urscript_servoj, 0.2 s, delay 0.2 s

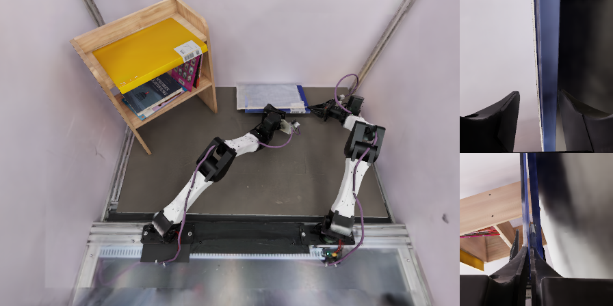R joints -19 150 109 8 -67 70, 584 -323 56, 61 77 -22, -29 -4 -96, 3. L joints -45 154 119 19 -23 78, 563 -122 69, 89 -36 -27, -28 1 -96, 41. Camera -153 45 938, 48 2 -88, 1 -100 -2
servoj([-0.3232, 2.6126, 1.9008, 0.1375, -1.1623, 1.2234]) # right
rq_move(248) # right
servoj([-0.7876, 2.6880, 2.0780, 0.3312, -0.3927, 1.3652]) # left
rq_move(137) # left

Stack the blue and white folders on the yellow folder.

servoj([-0.3225, 2.6102, 1.8973, 0.1465, -1.1427, 1.2166]) # right
rq_move(255) # right
servoj([-0.7760, 2.7873, 2.2234, 0.2831, -0.3813, 1.3815]) # left
rq_move(136) # left
